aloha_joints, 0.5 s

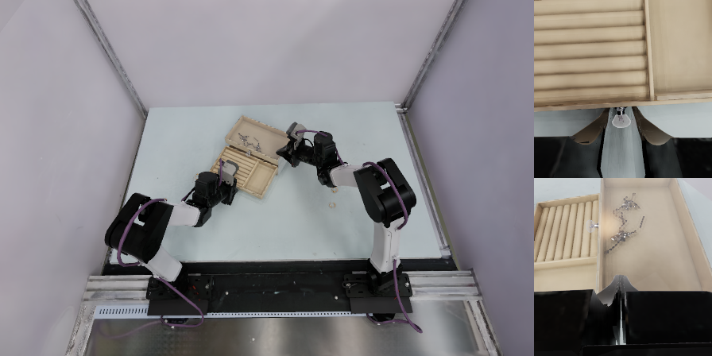R joints 23 113 58 42 -35 -9, 438 -17 121, 51 84 -18, 86 -51 4, 0. L joints -22 92 26 35 7 5, 341 152 36, 75 -43 -51, -51 -86 -1, 18. Camera -177 4 972, 51 2 -86, -1 -100 -3
[-0.376, 1.611, 0.455, 0.607, 0.127, 0.092, 0.21, 0.397, 1.971, 1.015, 0.740, -0.618, -0.157, 0.00]

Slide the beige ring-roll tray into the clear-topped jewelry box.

[-0.376, 1.619, 0.455, 0.638, 0.129, 0.092, 0.00, 0.397, 1.985, 1.021, 0.690, -0.633, -0.171, 0.00]
